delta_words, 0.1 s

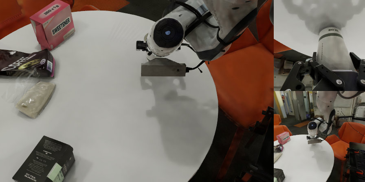R 69 681 728, -1 76 65, -100 -1 0, 80. Camera 755, 0 79 62, 100 0 0

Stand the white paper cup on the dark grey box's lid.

R left 5 up 49 near 9 tipnear 1 ccw 4 tipright 1 open 1
